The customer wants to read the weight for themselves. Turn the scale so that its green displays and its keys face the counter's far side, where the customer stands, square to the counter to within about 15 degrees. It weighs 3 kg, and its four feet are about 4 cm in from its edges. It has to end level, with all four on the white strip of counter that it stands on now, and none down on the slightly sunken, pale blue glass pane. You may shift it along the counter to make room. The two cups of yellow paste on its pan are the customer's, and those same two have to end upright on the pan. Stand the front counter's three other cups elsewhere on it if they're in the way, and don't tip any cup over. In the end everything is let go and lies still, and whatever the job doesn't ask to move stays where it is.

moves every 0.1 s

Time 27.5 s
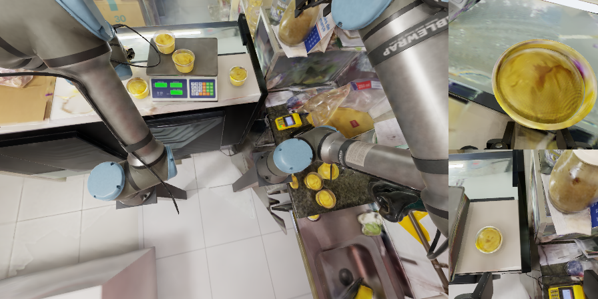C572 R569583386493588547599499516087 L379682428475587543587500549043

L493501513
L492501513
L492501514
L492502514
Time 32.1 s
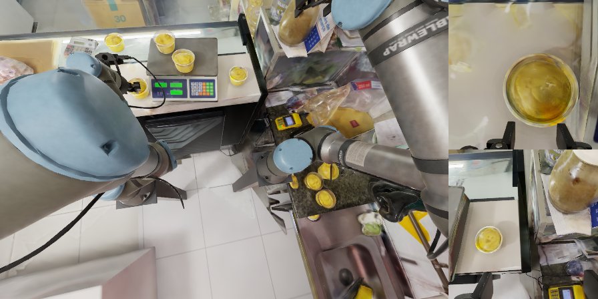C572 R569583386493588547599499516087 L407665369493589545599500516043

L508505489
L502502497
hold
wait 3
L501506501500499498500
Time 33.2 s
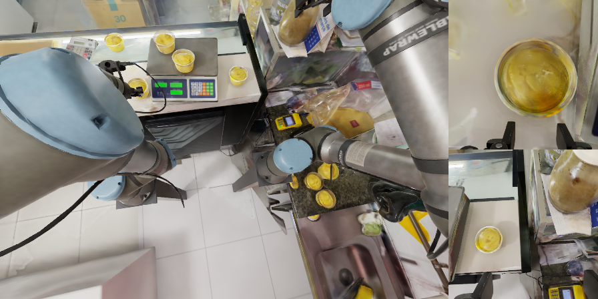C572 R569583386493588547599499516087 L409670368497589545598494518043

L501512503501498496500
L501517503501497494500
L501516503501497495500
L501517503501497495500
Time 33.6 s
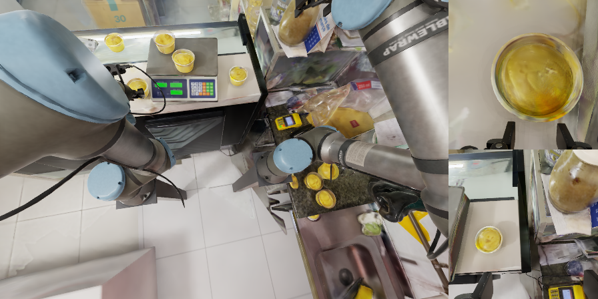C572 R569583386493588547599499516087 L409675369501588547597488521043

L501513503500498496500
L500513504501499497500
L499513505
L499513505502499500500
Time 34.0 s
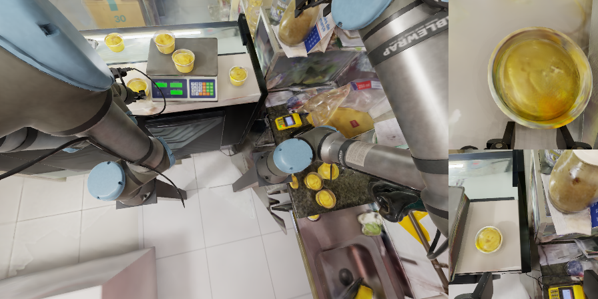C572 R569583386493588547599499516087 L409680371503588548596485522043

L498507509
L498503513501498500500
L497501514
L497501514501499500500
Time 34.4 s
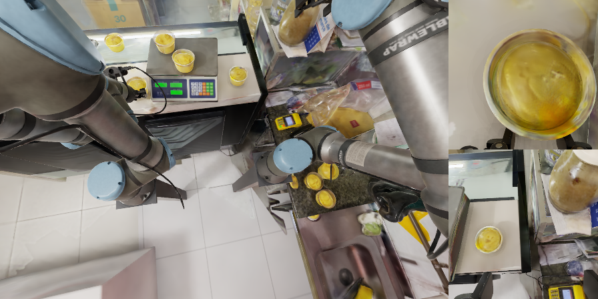C572 R569583386493588547599499516087 L408682375502587549596484523043

L496500515
L495500517501501501500
L495500516
L496501514
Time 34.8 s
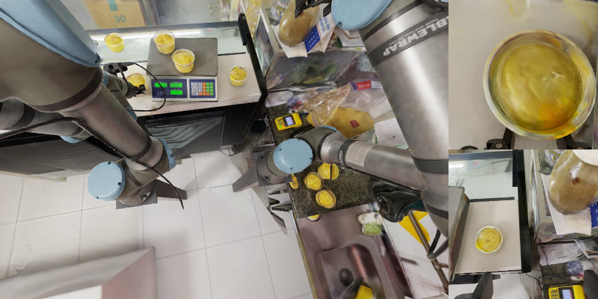C572 R569583386493588547599499516087 L407681380502587550596485522043

L496500514501501500500
L496501515
L495500517
L495500517500501500500
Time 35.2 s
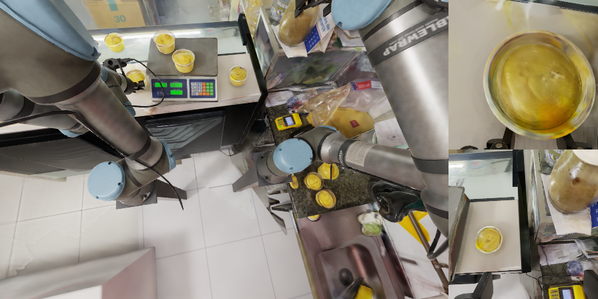C572 R569583386493588547599499516087 L405681386503586551596485521043

L495501515
L496501516500502500500
L497501516
L497501516500502501500
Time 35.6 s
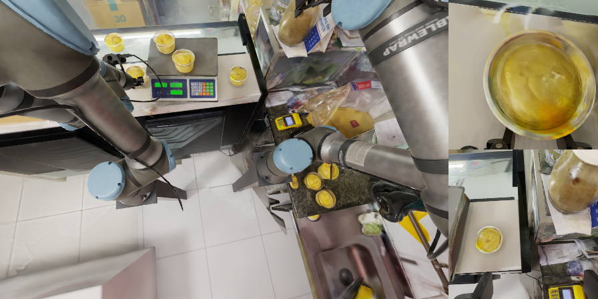C572 R569583386493588547599499516087 L404682391503586551597485520043

L496501516
L496501516
L496500516500501501500
L497501516
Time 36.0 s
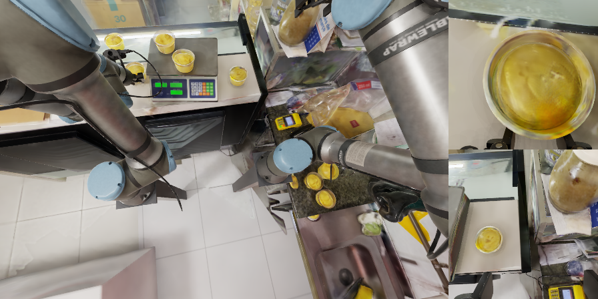C572 R569583386493588547599499516087 L402682397503586551597486518043

L497501516500501502500
L497501516499500502500
L497501516499500503500
L497501517
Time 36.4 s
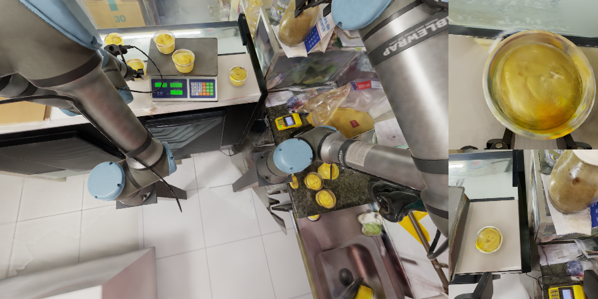C572 R569583386493588547599499516087 L401682402501586550598488518043

L498502516500501502500
L497501517
L497501516499501502500
L497500517
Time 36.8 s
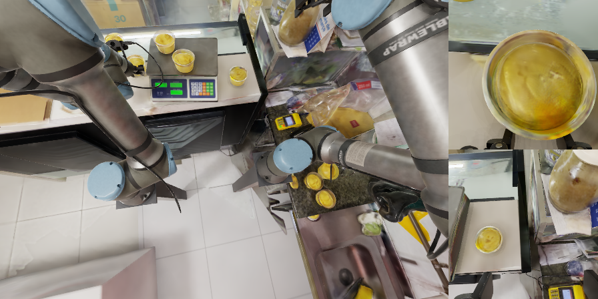C572 R569583386493588547599499516087 L400682408500586550598490517043

L497501516499501502500
L497502516500501502500
L497502516
L498501516499500502500
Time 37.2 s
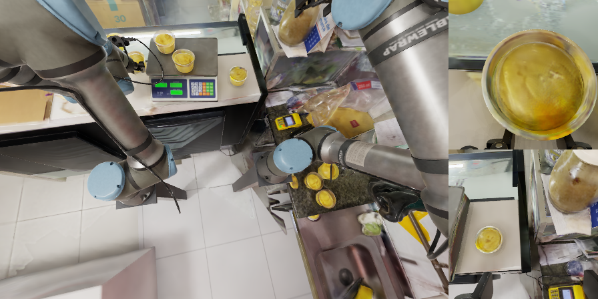C572 R569583386493588547599499516087 L399682415498587550598493516043

L497500515
L497501515499500502500
L497502515
L498502517500501502500
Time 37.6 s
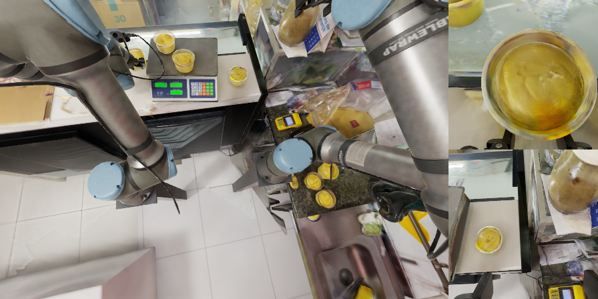C572 R569583386493588547599499516087 L398682421496587549599495516043

L498501514
L498501514500500502500
L498501514
L498501516
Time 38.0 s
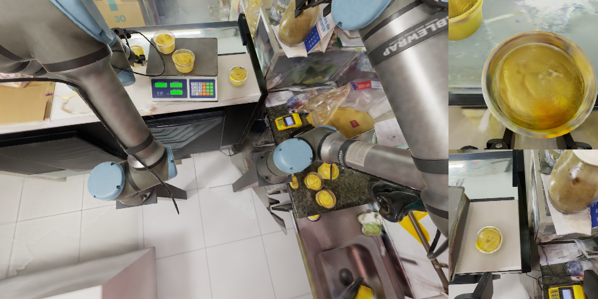C572 R569583386493588547599499516087 L397682426495587550599497516043

L497501516499500501500
L497502516
L498502517499500502500
L498502516
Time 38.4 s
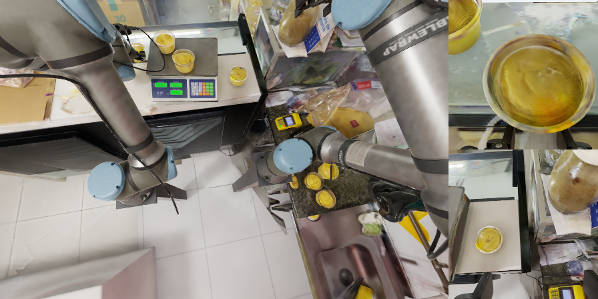C572 R569583386493588547599499516087 L396682432493587549599499516043

L498502517
L497503516
L498502512500500501500
L498503512
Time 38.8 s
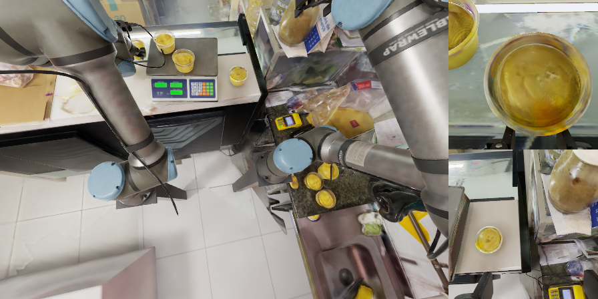C572 R569583386493588547599499516087 L395683437493587549599499516043

L499504513
L498504517
L498505515
L497504515
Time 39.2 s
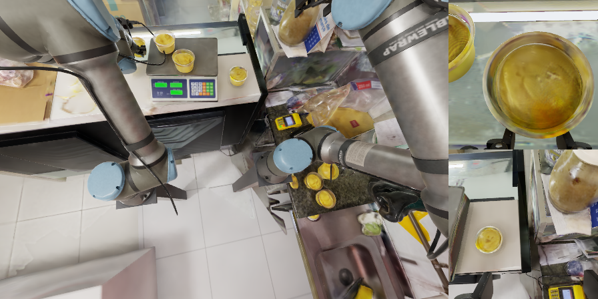C572 R569583386493588547599499516087 L394684442492587549599500516043

L498503515
L498502516
L498502516
L497502517
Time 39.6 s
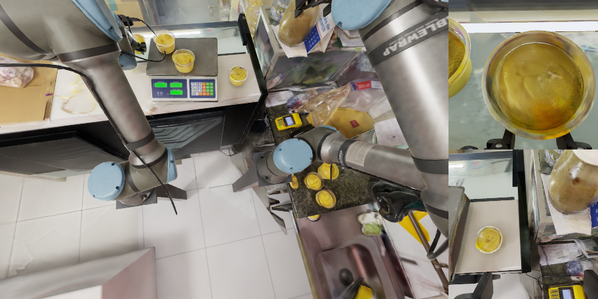C572 R569583386493588547599499516087 L394684448492587549599500516043

L498502516
L498502515
L498501513
L498501511
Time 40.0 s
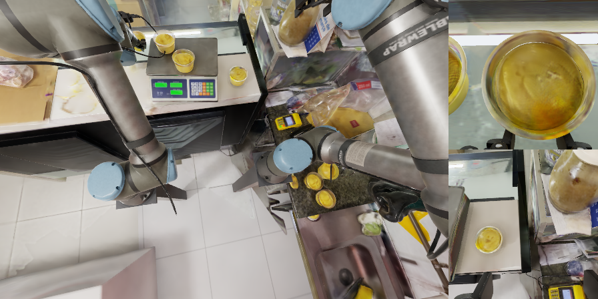C572 R569583386493588547599499516087 L393684453492587549599500516043

L500491501499499500500
L502482491
L503476486498497500500
L502477487499497500500
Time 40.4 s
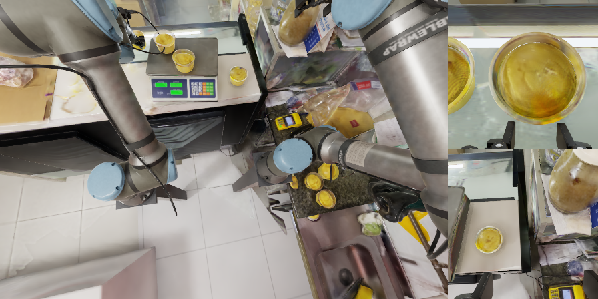C572 R569583386493588547599499516087 L393679451491588548598500518043

L501487493
L500494497
L500500500
hold
L501493500
L504474499499498500500
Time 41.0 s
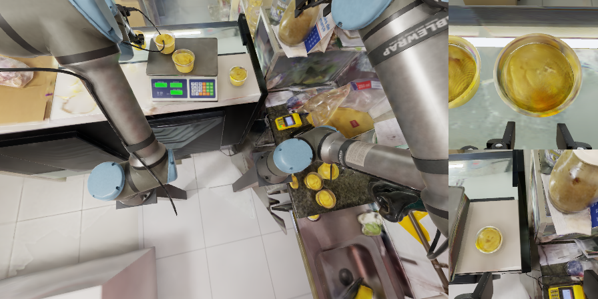C572 R569583386493588547599499516087 L394675449491588547598500519043

L510447496499495500500
L517419491499492499500
L523401482500491499500
L527388472500490499500
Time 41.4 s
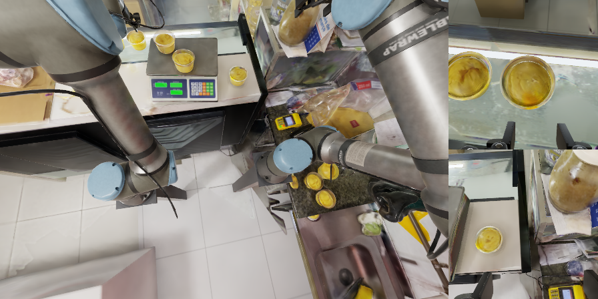C572 R569583386493588547599499516087 L398652446488589545596499527043

L529384460500489500500
L530387450500489500500
L528397444500490500500
L525413444501491500500
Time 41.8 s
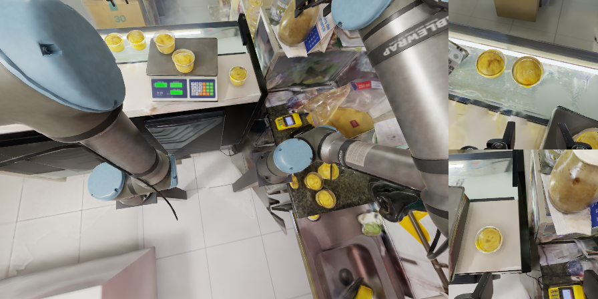C572 R569583386493588547599499516087 L410608427482589542591499541043

L519433452501493500500
L513458468501496500500
L506481486
L502495497
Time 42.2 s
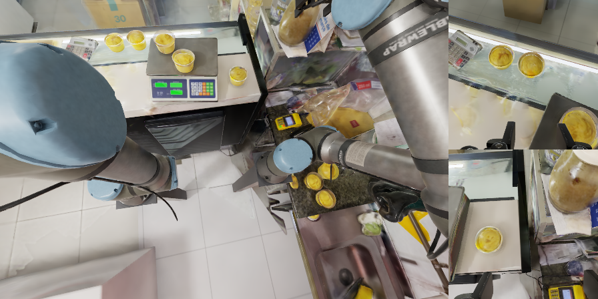C572 R569583386493588547599499516087 L414594417480588542589499545043

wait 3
L501500500500499500500
L505502501499498499500
L510505503499496498500
L516511505498495496500
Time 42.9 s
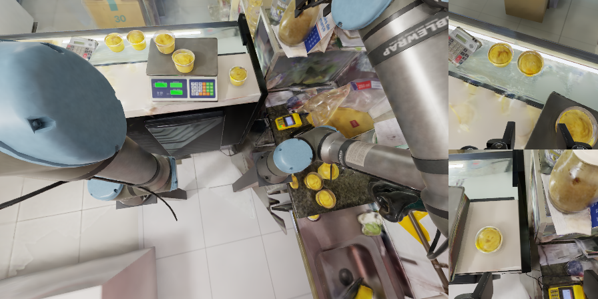C572 R569583386493588547599499516087 L417594417480589541588498548043

L521515506498493495500
L527518506497491495500
L532520507497489494500
L536523507496488494500
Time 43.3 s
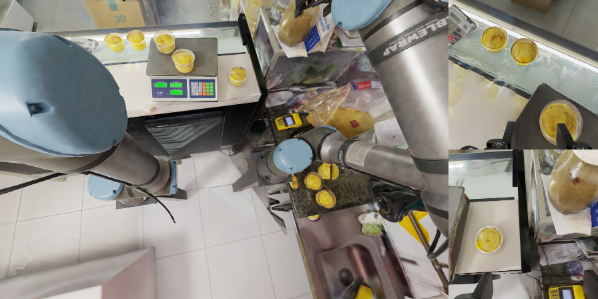C572 R569583386493588547599499516087 L427600419481591536581494558043

L540526506496487494500
L544528504495486495500
L547530503495485495500
L550531502495484496500
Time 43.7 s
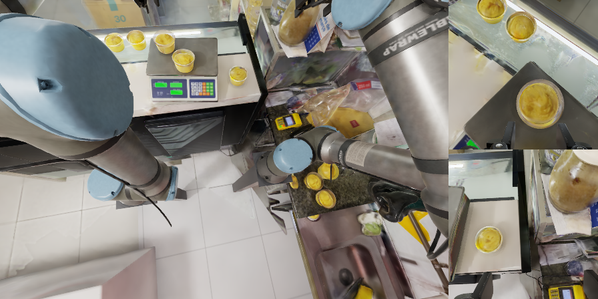C572 R569583386493588547599499516087 L443610421482594527569492572043

L552533499495483497500
L554533496495482498500
L554534494495482498500
L555534492495482499500
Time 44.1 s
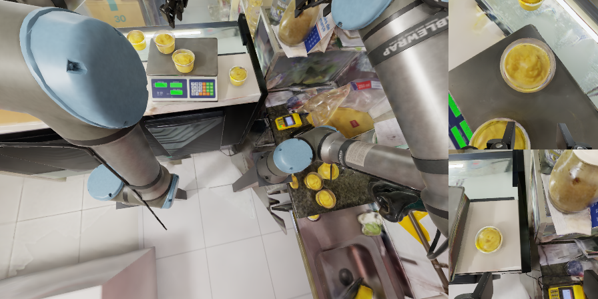C572 R569583386493588547599499516087 L462622420480596518551495586043

L555535489496482501500
L555535486496482502500
L553534484497482503500
L551533483498483503500
